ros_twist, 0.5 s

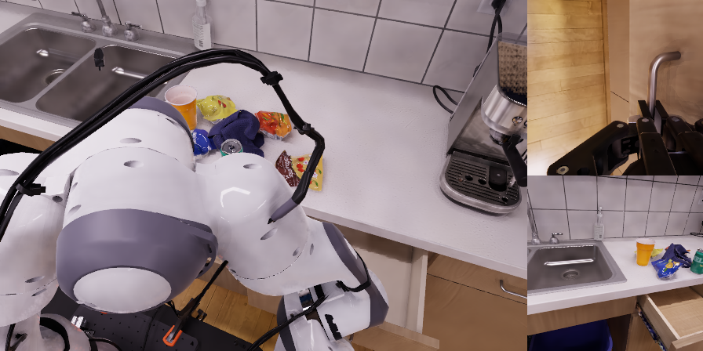R 282 -433 65, 46 2 -89, 89 3 46, 9. Camera 3 -385 942, 59 24 -77, 38 -92 0

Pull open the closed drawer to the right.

twist: {linear: {x: 0.001, y: 0.000, z: 0.000}, angular: {x: 0.00, y: 0.00, z: 0.00}}
gripper: {position: 0.000}
